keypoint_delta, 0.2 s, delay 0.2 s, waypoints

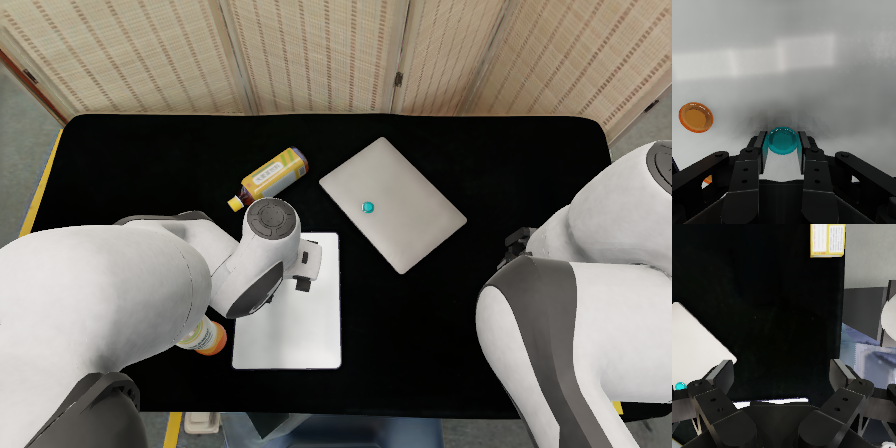R 232 556 134, -1 100 -1, -4 -1 -100, 85. L -154 824 245, -17 99 2, -14 0 -99, 26. Camera 852, -2 91 41, 100 2 0

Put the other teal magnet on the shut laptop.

L552466525503500526496500474
